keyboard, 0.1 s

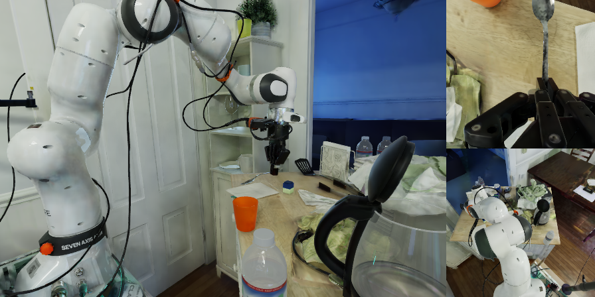R 168 252 797, -13 98 -12, -30 8 95, 8. Camera 384, -1 20 98, 100 4 0

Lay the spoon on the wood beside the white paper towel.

> d4 f10 w10 q2 j1 x8
